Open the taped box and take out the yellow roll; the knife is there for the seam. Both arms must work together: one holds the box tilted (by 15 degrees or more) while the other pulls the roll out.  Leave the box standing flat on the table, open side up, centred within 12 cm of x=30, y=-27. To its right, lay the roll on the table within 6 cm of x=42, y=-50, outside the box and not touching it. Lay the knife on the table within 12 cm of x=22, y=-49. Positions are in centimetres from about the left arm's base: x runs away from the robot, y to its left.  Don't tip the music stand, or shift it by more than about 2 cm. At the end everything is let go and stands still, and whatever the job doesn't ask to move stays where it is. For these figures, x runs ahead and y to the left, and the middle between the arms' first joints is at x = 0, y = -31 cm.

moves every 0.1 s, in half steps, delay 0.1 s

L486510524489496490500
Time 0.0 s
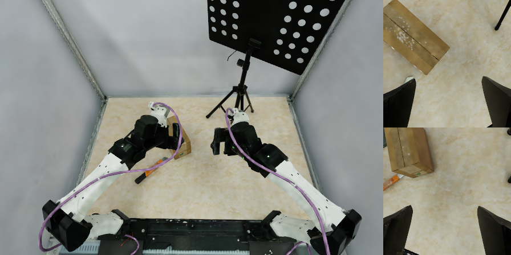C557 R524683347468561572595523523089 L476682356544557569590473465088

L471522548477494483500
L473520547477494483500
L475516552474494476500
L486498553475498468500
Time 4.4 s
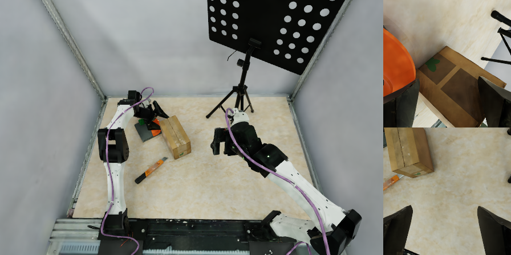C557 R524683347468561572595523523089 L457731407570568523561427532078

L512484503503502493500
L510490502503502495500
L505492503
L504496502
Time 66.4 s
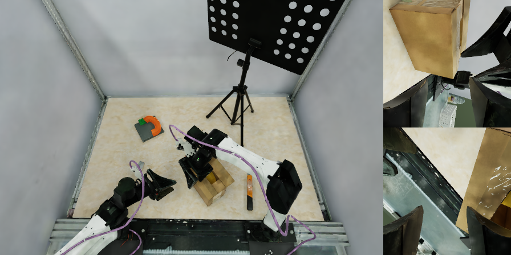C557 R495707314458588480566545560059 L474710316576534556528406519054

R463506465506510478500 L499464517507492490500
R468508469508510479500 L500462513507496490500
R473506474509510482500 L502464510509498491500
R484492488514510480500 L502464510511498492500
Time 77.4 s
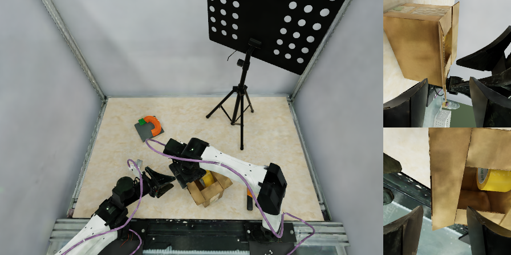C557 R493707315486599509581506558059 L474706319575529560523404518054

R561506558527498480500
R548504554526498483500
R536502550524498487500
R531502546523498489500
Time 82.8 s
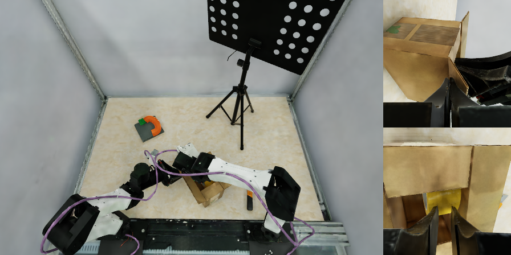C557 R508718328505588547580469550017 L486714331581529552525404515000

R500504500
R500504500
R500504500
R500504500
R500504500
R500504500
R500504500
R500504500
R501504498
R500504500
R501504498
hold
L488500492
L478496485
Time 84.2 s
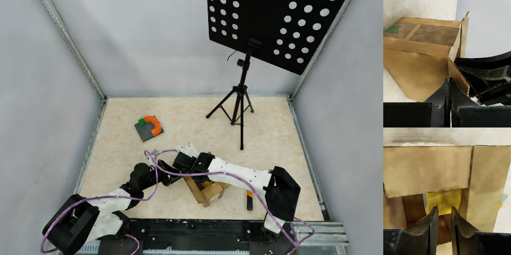C557 R508718328504588547581469550017 L486714331581529552525404515000

L469494481
L464500478496502503500
L464510478492502507514
L465522475487504509508
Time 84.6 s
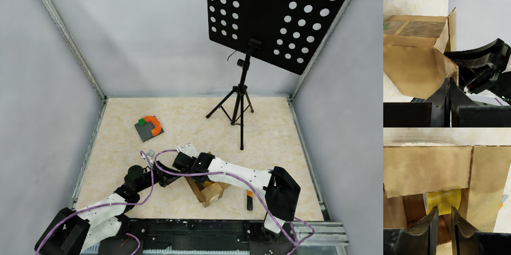C557 R508719328504588547581469550017 L482709328582522553520403510000

L475522477485504513532
L483522479485504513523
L492524485484502515534
L494520493487502514517
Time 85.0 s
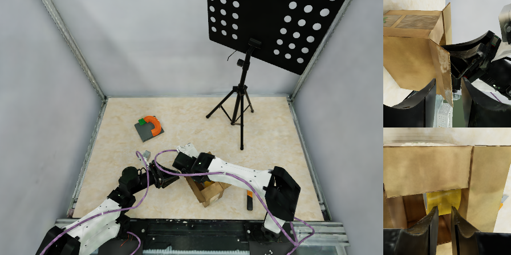C557 R508719328504588547581469550017 L479706326583522552520403510035

L497516501490500513527
L502508505493500510517
L512504512497502507511
L519506520497500505500
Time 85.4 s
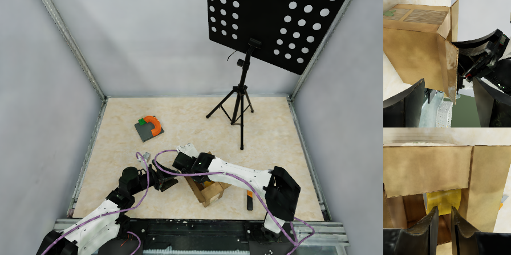C557 R508719328504588547581469550017 L479708324582527551522404514064

L527510526499500506500
L531508532
L522494533505496503500
L520486534509494500500
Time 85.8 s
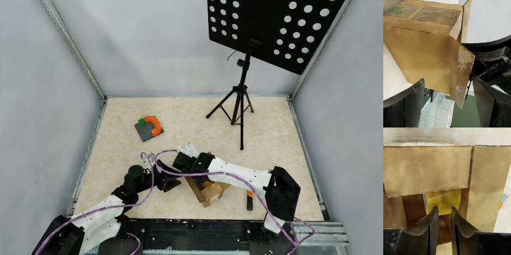C557 R508719328504588547581469550017 L482713325582532547526405518064

L517486530510494498500
L518494528507494499500
L512494526504494500500
L512494526504494500492
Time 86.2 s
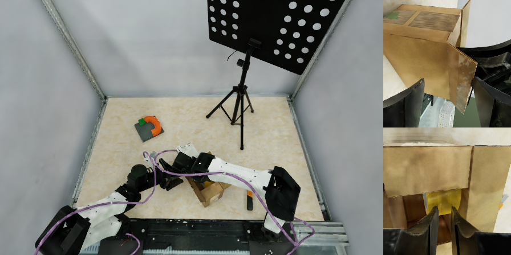C557 R508719328504588547581469550017 L484713327582530548526405516064

L512496526504496500492
L514502527502496501494
L513504524
L509500522
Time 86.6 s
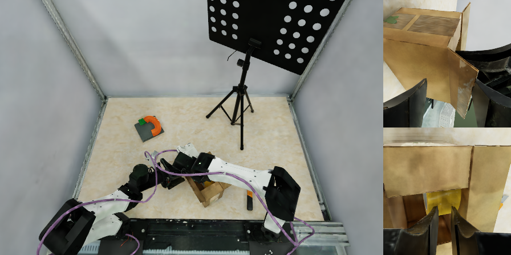C557 R508719328504588547581469550017 L486714328582530548525404515057

L507498519
L505496518
L505496518
L505496518
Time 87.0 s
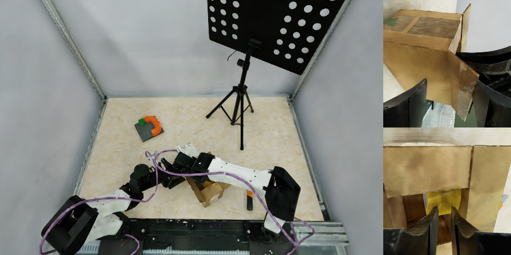C557 R508719328504588547581469550017 L486714328582529549525404515057

L505498518
L504496515
L500500509
hold
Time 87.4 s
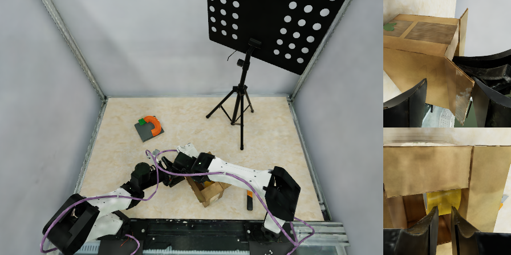C557 R508719328504588547581469550017 L487714330582529550525404515057

L498506499
L498506499
L498506499
L499504497
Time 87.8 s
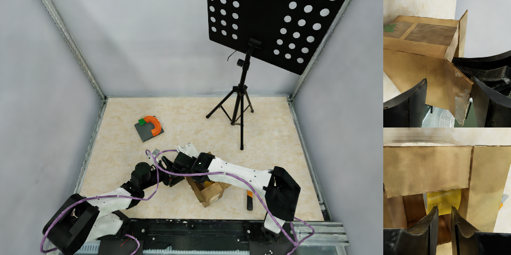C557 R508719328504588547581469550017 L487714331581529550525404515057

hold
hold
hold
hold
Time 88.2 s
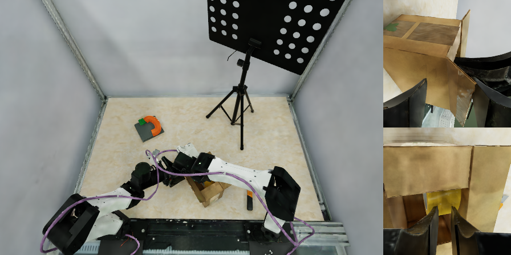C557 R508719328504588547581469550017 L487714330581530550526405516057

hold
L500500500503500499484
L500502500503500499484
L500502500503500499474
L498506499500500500483
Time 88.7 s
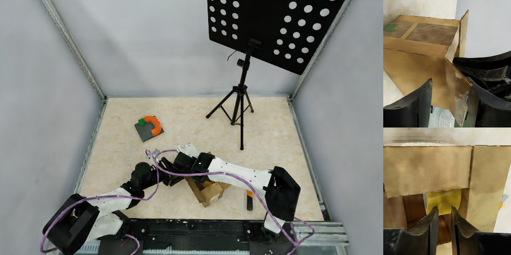C557 R508719328504588547581469550017 L487714331581529550525404515040

L499508497499500502488
L499508497
L499508497
L499508497
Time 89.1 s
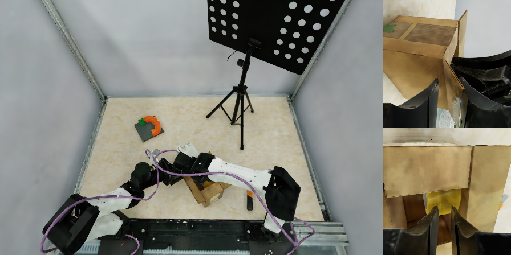C557 R508719328504588547581469551017 L487714331581529551525404515026

L499508497
L499506497500500500485
L499504497500500500485
L499502497500500500489
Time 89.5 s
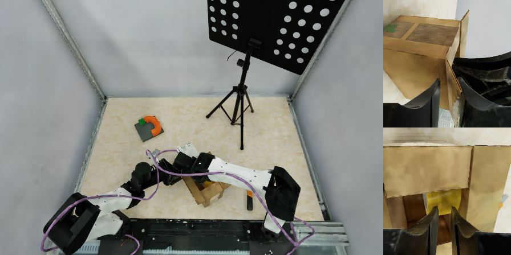C557 R508719328504588547581469551017 L487714331581529550525404515017

L497502496
L497502496
L497502496
R502490501499502497500 L499502497500500500489
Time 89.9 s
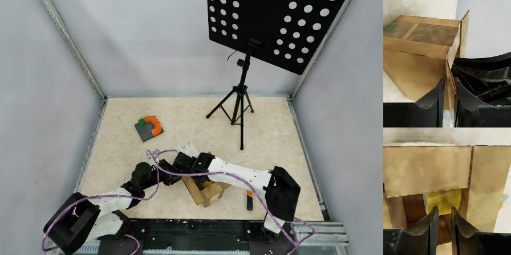C557 R508719328504588547581469551017 L487714331581530550525404515011

R501478503 L498500499500500500489
R501478503 L500498500501500498495
R499478511
R497476516
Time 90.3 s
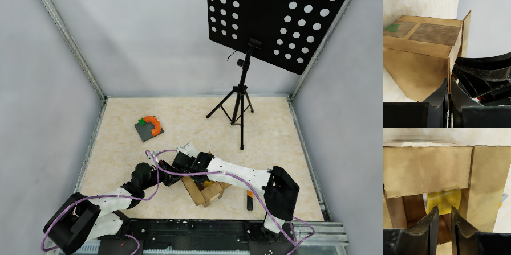C557 R508718328505588547580468551017 L487715331581530551526405515002

R496476518
R496482514
R498490513
R500490509
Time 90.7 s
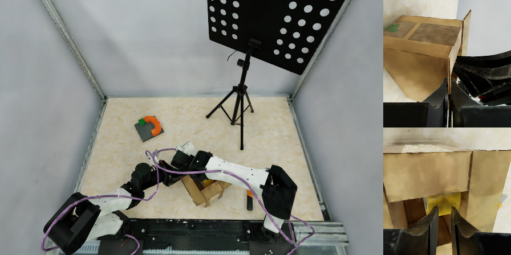C557 R507718329506588547580468550017 L487715330581530551526405515002

R501496507
R501502507
R502508505
R502508505
R502506505
R502506505
R502506505
R502506505
R502506505
R502506505
R502506505
R502506505
R492504503
R482502500
R478502499498500504511
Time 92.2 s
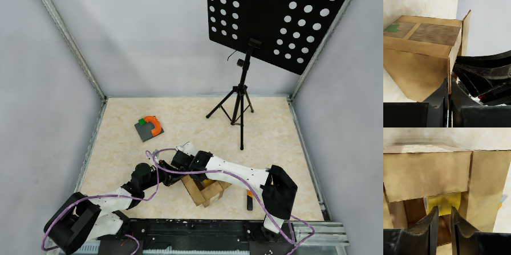C557 R507718329505588547580468550017 L487715331581529551525404515002

R477500498497502507511
R477502498488502516517
R476504500478502527510
R476506500467502537511
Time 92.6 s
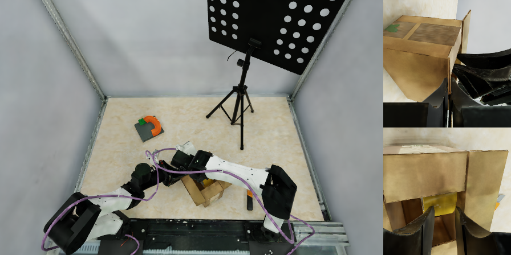C557 R507718329506588547580468550031 L487715331581529551525404515002

R474510499460500547506
R472508498458498551500
R473504496461494550500
R476502495463492546500
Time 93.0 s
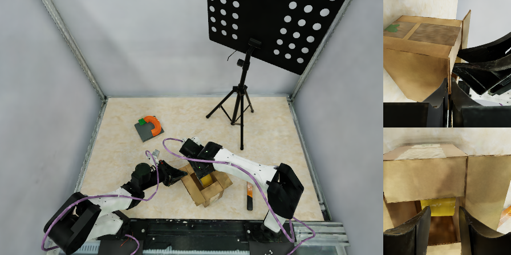C557 R507718330491595531587492549038 L487715331581529551525404515002

R479498492466490544500
R483496490470488535500
R488494488477488525500
R493492488486488511508
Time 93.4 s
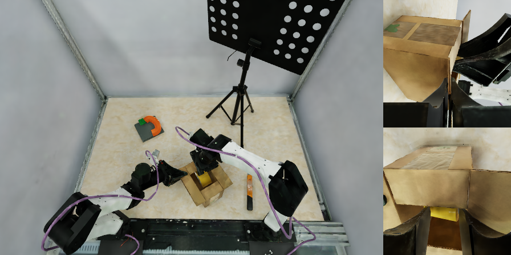C557 R505719331472595515586518547039 L487715330581529551525404515002

R493494488493488501508
R490496489500490491516
R491500491505492480511
R493506492510494474509
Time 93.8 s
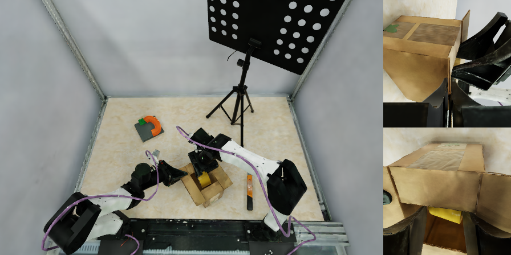C557 R503720329469595509584523549052 L487715330581529551525404515002

R499510497513496473500
R499504506515498478500
R499498511515500483500
R498496513516502485500
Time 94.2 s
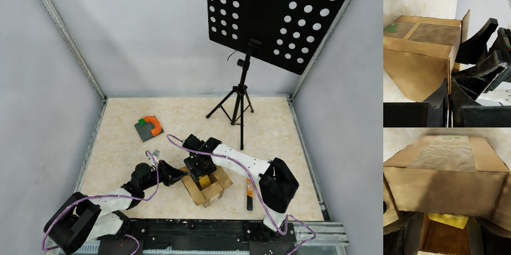C557 R503724326482598510585511552057 L487715330581529551525404516002

R498500510515500487500
R498500508512500488500
R496496509511500492500
R496492509507500494500
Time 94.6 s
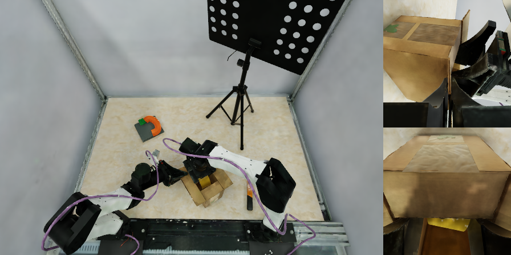C557 R503725326488598514585502552057 L487715330581529551525404515002

R495490511505500498500
R495490511505500498500
R495490511
R495490511
R495488511507500499500
R495490511
R497490505505500498460
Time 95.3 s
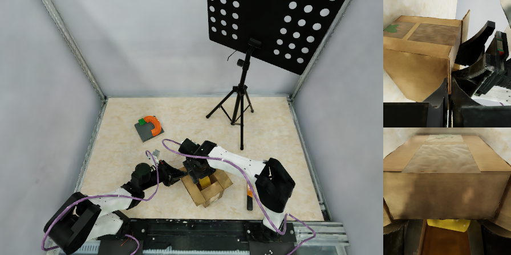C557 R504726326489598515585501552057 L487715330581529551525404515002

R501490503505502498460
R499488502506502501460
R501488503506502501460
R500488504504502500460
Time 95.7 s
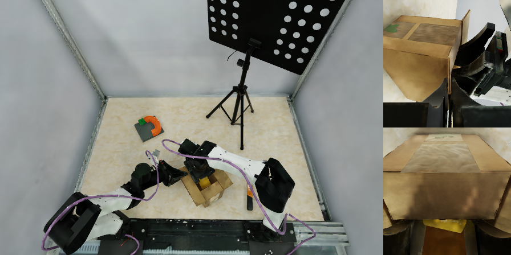C557 R504726326490598515585501552048 L487715330581529551525404515002

R500500500500500500490
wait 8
R505492494511500505490 L503490493506500505499
R511482490520502509490 L509482486512500508499
R518472480532502517490 L514468476523500513499
R524460474539502521490 L523454469533502515499
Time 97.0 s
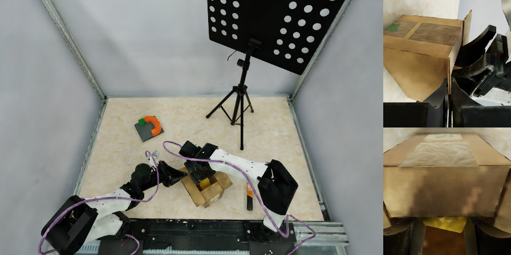C557 R504726324488597519585501552048 L487715329580531551527405515002

R526454473543504522490 L527446466540500519499
R525450476546504524490 L526446468543498521499
R524454482544506523490 L523452475543494522499
R525458485544508523490 L518458480541490521499
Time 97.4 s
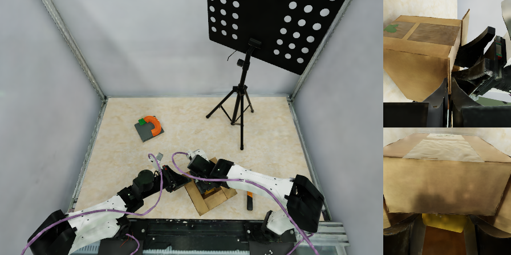C557 R508722317477591535584501554048 L492708321580529552535406499002

R522464491539508521490 L515468487535488519499
R521470492535508519490 L510476494532488517499
R518468495525508512490 L501486507523488513499
R517466497516510508490 L495492515517488510499
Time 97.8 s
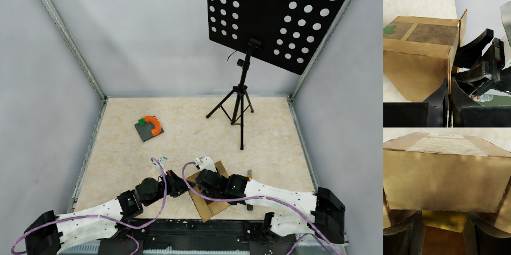C557 R511719312468582548584501554048 L496703315579527555541410485002

R518444495510508502490 L492498521512488508499
R522422491507508503490 L491500520510488507499
R522398486507506503490 L491502518508490506499
R518378486507506508490 L491502518506490505499
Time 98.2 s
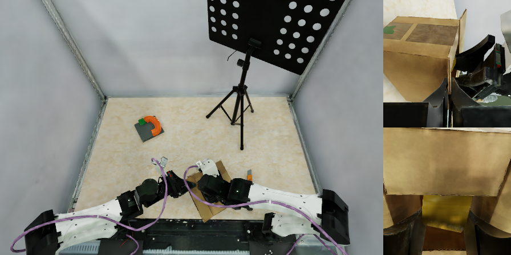C557 R513717309470581550584498553048 L496702315578526556542411483002

R530400470506506505490 L493502514506492505499
R544428454504506502490 L496502509503494504499
R558456439502506501490 L497502505
R567470428499506497490 L498500510
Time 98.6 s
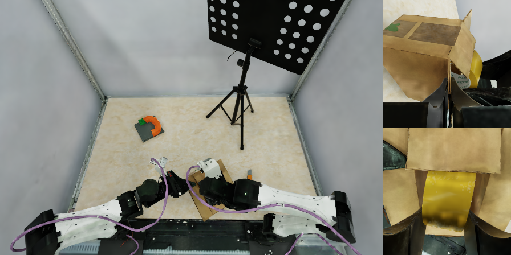C557 R513706304467580551584500554048 L496702315577527558544412481002

R549480466499506497490 L496498514500494500499
R532494502498506495490 L496498514500492500499
R507494545501508494490 L494500513500494500499
R483486569506506501490
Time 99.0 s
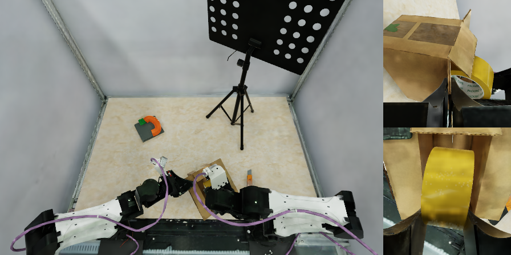C557 R517704300468579552585500552046 L495702316575527560546413481002

R471476561509498504490 L502502496
R460440556512494512490 L504502491
R457408553516492517490 L506502487498506499499
R460398552518494517490 L506502487498506499499
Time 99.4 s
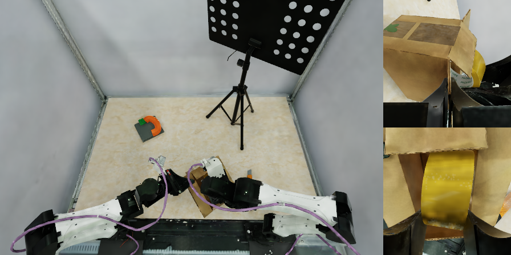C557 R516705308473580553587497549046 L494702318574526562546413482002

R475388539522494519490 L505502489
R492392527523496517490 L504502491
R502390519525498518490 L504502491
R509392518526500519490 L504502491
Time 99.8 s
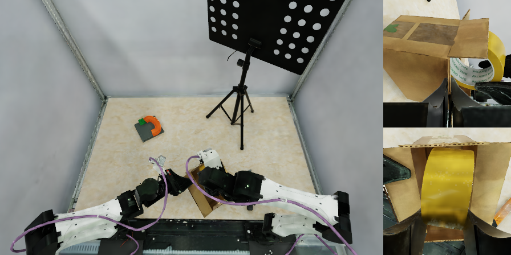C557 R512696312468576556586498551046 L494702318574526562546413482002

R516396512527500517490 L503502493
R518402513525502516490 L503502493
R521410512524502516490 L503504495
R521422512521502512490 L501504498
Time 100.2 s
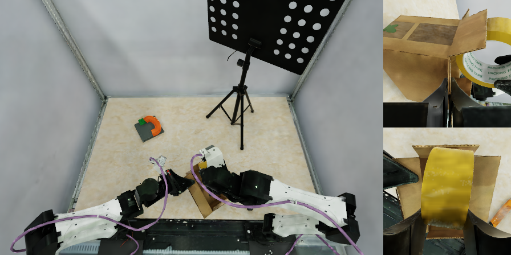C557 R512688312464571560585499552046 L495702317575526561545413482002

R522430510519502511490
R521430508517502510490 L497502501
R521430508517502510490 L496502503
R522430506516502512490 L496502503
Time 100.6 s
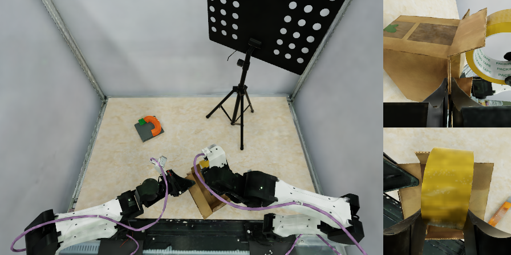C557 R513685312463568563586499552046 L495702317575526560545413482002

R521436508515502511490 L496502503
R521442508513502510490 L496502503
R518448509514502509490 L496502503
R518450509514502509490
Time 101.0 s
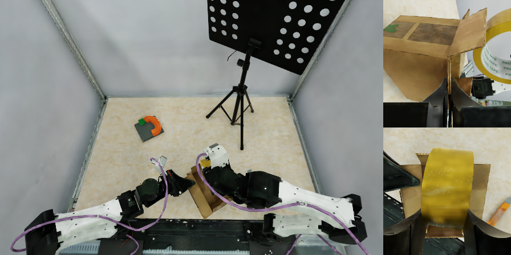C557 R513683312462567564586499552046 L495702317575526560545413482002

R516450508512502508490
R516450508512502508490
R514456507511502510490
R511472505508502506490
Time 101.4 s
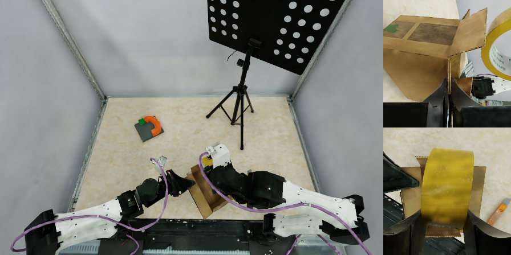C557 R514679313461564566586499551046 L495702317575527560545413482002

R505492503
hold
R494506499
R494506499
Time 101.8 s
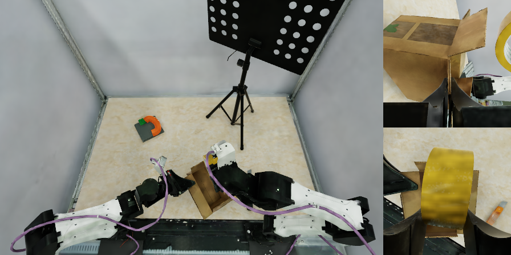C557 R516676313460560569586500551046 L495702317575527560545413482002

R494506499
R496504500
hold
hold
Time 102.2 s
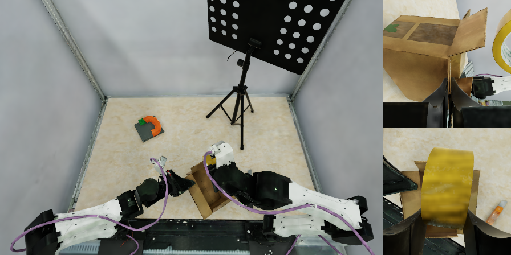C557 R516677313460561568586499551046 L495702317575527560545413482002

hold
L483506523495498497499
L463510546490494493499
R504508515504494491490 L447514566486492491499
R512516530510488483490 L443518564486496491499
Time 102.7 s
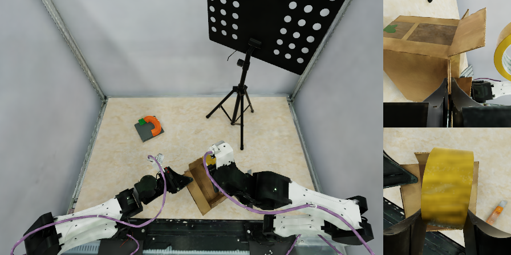C557 R516677313460561568586499551046 L491702322573527563545412486002

R513522537514484480490 L457514544489504490499
R513528542517482477490 L461512541489506490499
R511534538516478475490 L461512541490508489499
R511530538518476475490 L455510547490506489499
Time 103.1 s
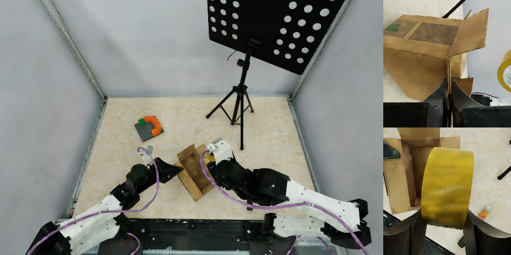C557 R519679319464561571583486554046 L481705333569530566543410497002

R510528540519476478490 L454508551493504488499
R511528543519474478490 L454506551494504488499
R510526540519474478490 L456502552498504490499
R507526545522474477490 L453500557500502491499
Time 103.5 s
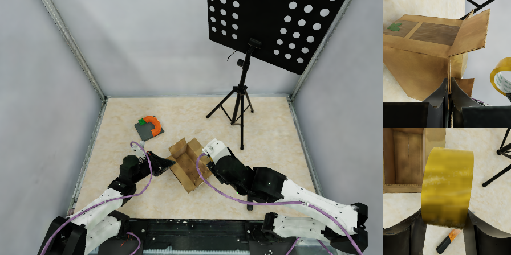C557 R522683325467561572575470559046 L472709342569532565536407508002

R508528548523472475490 L451496565502502490499
R504524542520474481490 L459492558506502492499
R508522548522472477490 L464492554506504492499
R508522553525470474490 L469494547507504490499
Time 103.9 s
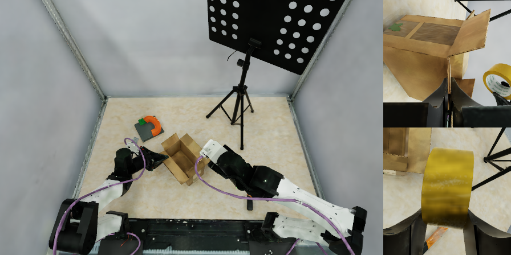C557 R526688332469560574563455563046 L464713350568534565530406518002

R511528561529466472490 L472500544503504488499
R514532564531464468490 L477506540500504487499
R511532565532462469490 L486498529504504491499
R508528568534462470490 L491496518504502495499
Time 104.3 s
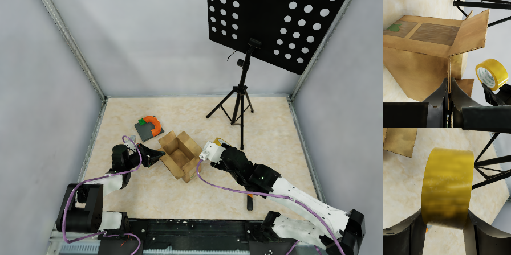C557 R531694341471558576546439565046 L461715355571531563524405521002

R506532571533462472490 L495496511
R504538575533462473490 L493498510
R496532560526468482490 L493498510
R493538557524468482490 L493498510
